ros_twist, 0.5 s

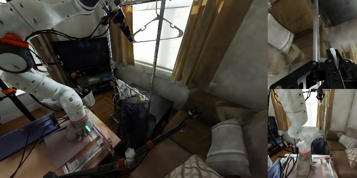R 419 -176 972, 43 -27 -86, 52 86 -1, 7. Camera -76 -652 1068, 61 55 -57, 67 -74 0

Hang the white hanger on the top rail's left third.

twist: {linear: {x: 0.001, y: 0.001, z: 0.019}, angular: {x: -0.01, y: 0.00, z: 0.00}}
gripper: {position: 0.000}
